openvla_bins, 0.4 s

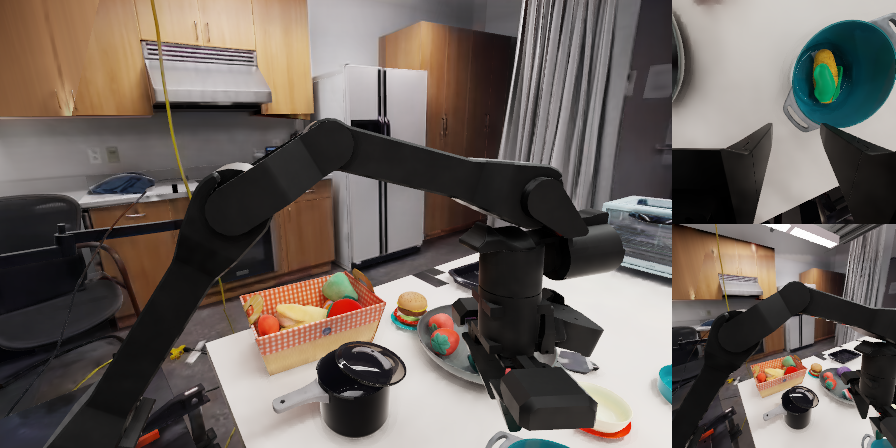R 187 203 370, 8 97 23, -3 24 -97, 42. Camera 429, -4 -96 -26

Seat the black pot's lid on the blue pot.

73 97 186 120 194 170 130
